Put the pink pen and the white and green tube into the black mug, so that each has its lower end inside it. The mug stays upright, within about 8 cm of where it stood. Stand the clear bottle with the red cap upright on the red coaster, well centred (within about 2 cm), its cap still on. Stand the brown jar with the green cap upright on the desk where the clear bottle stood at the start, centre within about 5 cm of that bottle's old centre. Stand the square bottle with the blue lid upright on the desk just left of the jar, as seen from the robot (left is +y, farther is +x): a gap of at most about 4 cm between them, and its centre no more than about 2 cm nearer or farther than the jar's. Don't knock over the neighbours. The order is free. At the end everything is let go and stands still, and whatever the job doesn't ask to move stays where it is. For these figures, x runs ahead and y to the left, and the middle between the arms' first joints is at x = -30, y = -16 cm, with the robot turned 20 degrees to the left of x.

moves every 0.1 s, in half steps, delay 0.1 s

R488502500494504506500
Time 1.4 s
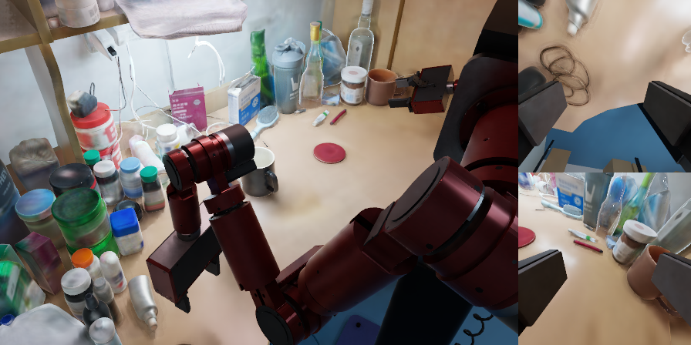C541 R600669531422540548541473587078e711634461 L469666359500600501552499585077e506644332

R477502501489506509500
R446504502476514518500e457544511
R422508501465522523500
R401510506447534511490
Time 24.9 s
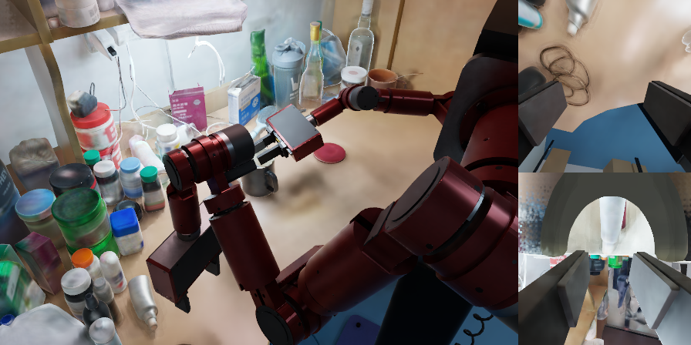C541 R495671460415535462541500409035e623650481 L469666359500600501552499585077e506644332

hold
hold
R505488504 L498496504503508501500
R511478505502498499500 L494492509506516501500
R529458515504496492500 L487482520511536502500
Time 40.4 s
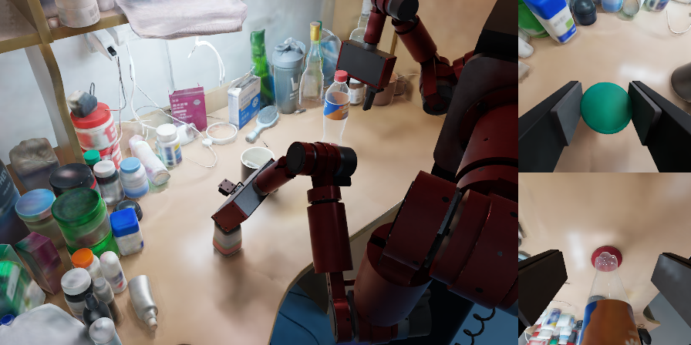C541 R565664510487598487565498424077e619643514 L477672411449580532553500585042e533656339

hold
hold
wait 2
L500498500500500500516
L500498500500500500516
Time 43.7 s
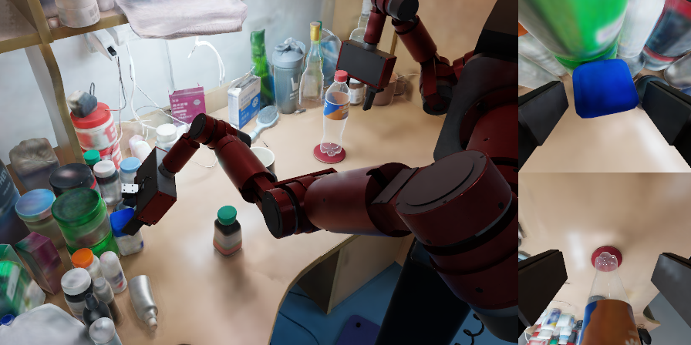C541 R565664510487598487565498424077e619643514 L421679412437577488480499598074e507621366

L481516493
L491506497500500500483
L496500498500500500483
L500500500500500500492
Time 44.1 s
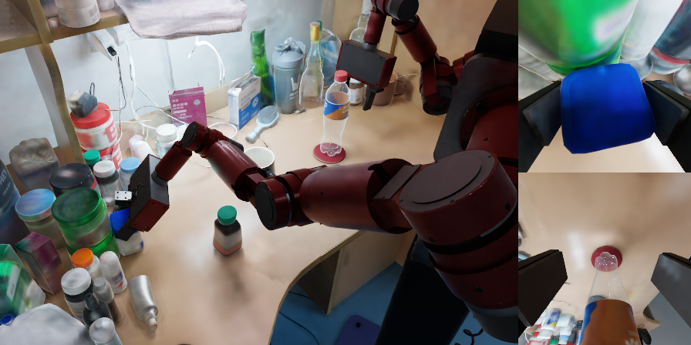C541 R565664510487598487565498424077e619643514 L419681411437577487480500598066e505619366

L500500500500500500493
L500500500500500500493
hold
L505486497500500500506
L509474496
L533470488
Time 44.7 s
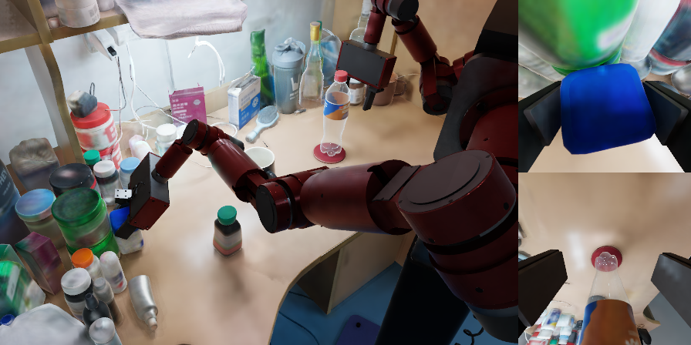C541 R565664510487598487565498424077e619643514 L420678410437577487480500598066e507623365

L555466478
L589488465500498500500
L614502458
L624516456501498497500
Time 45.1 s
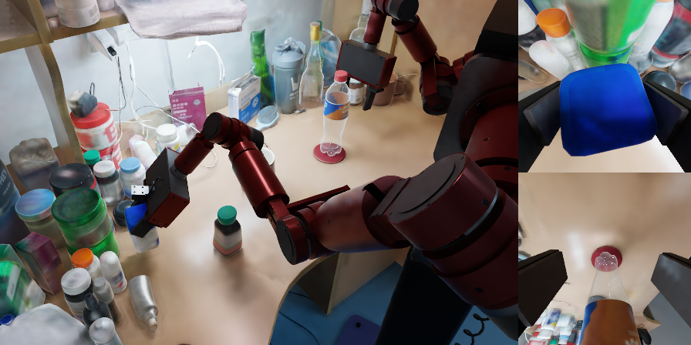C541 R565664510487598487565498424077e619643514 L437672403436576486479500598066e517637360

L622522456
L595530466
L571540473501498497500
L539536484
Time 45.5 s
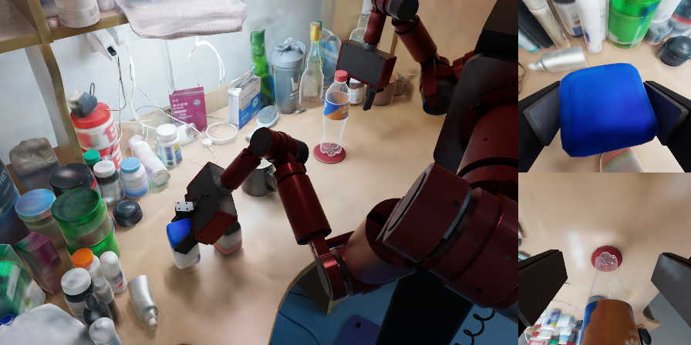C541 R565664510487598487565498424077e619643514 L457677396437577485477500597066e531649353

L517530493
L505514497
L502504499
hold
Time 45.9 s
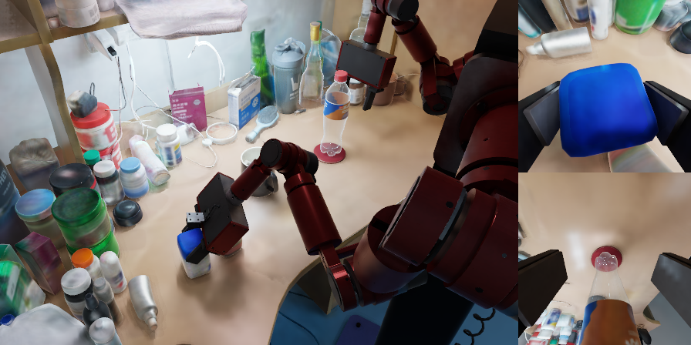C541 R565664510487598487565498424077e619643514 L459681395438577485477500597066e534651351

hold
L500500500500500500514
L500500500500500500512
L497488499500500500505
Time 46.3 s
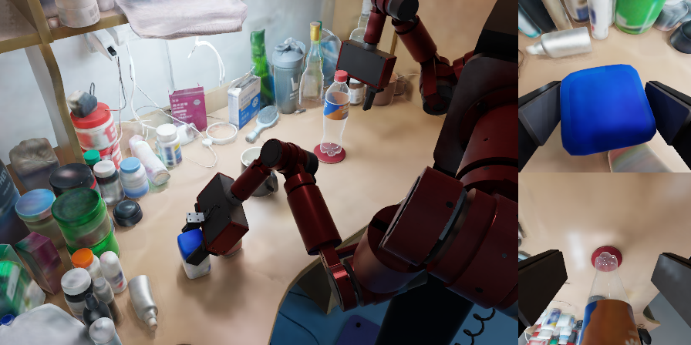C541 R565664510487598487565498424077e619643514 L459681395438577485477500597078e534651352

L494474499
L491454497
L487440494
L488452496
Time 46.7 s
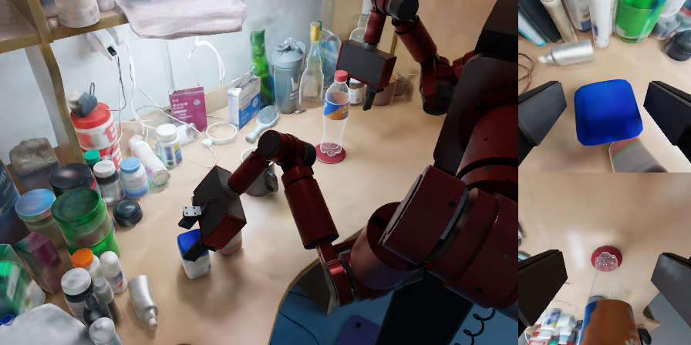C541 R565664510487598487565498424077e619643514 L457672394438577485477501597078e532649353

L492470498
L496486501
L498496501
hold
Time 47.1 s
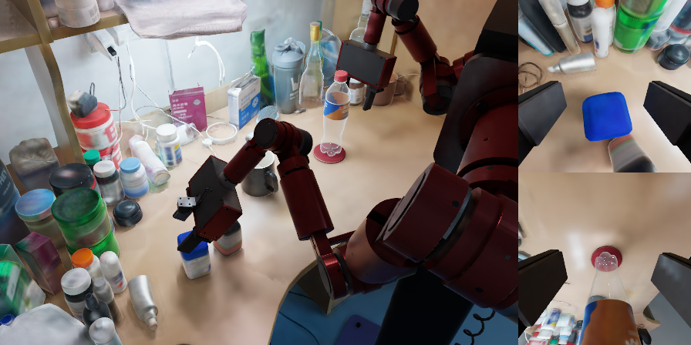C541 R565664510487598487565498424077e619643514 L456668394438577485477500597078e530648355

hold
hold
hold
hold
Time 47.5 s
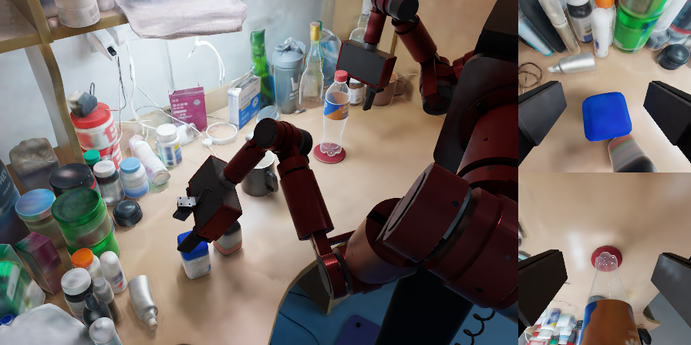C541 R565664510487598487565498424077e619643514 L456668394438577485477500597078e530648355

hold
hold
hold
hold
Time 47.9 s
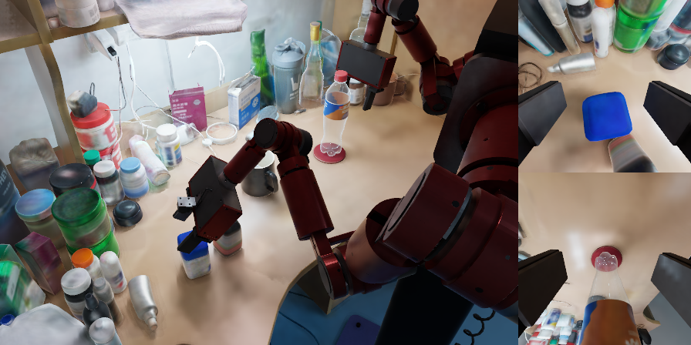C541 R565664510487598487565498424077e619643514 L456668394438577485477500597078e530648355

hold
hold
hold
hold
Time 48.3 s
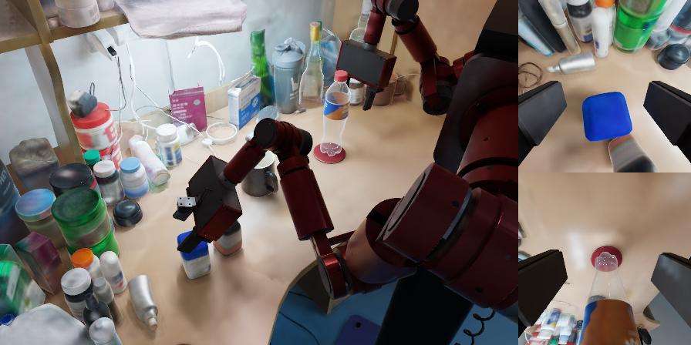C541 R565664510487598487565498424077e619643514 L456668394438577485477500597078e530648355

done
